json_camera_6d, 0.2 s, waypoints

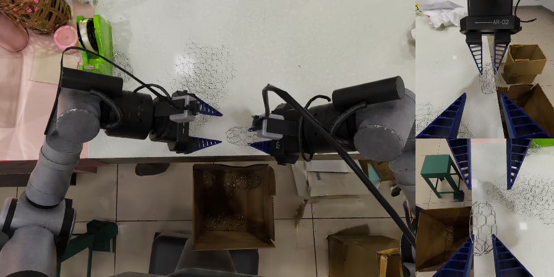R 98 -3 707, -69 9 72, 5 -99 16, 30. L 22 -23 679, 90 11 41, -4 99 -17, 57. Camera 804, 1 -16 -99
{"right": {"position": [0.098, -0.003, 0.707], "rotation": [-0.721, -0.146, -0.677, 0.046, -0.985, 0.164], "gripper": 0.030}, "left": {"position": [0.022, -0.023, 0.679], "rotation": [0.426, -0.134, -0.895, -0.041, 0.985, -0.166], "gripper": 0.057}}

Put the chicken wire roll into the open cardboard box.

{"right": {"position": [0.099, 0.017, 0.715], "rotation": [-0.750, -0.132, -0.648, 0.039, -0.987, 0.156], "gripper": 0.024}, "left": {"position": [0.000, -0.026, 0.669], "rotation": [0.426, -0.132, -0.895, -0.039, 0.986, -0.164], "gripper": 0.058}}
